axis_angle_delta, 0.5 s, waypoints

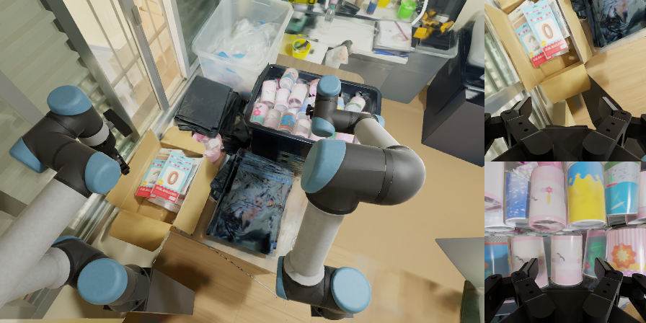R 666 -368 434, 26 -19 -95, -36 -93 9, 73. L 327 352 620, 1 2 -100, -66 -75 -2, 85. Camera -81 -48 1362, 50 1 -87, 3 -100 0

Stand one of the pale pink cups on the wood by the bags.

right position: 2.0 -1.3 -6.6; rotation: -0.35 -0.93 0.07 9.8; gripper: 7.3
left position: 0.0 0.0 0.0
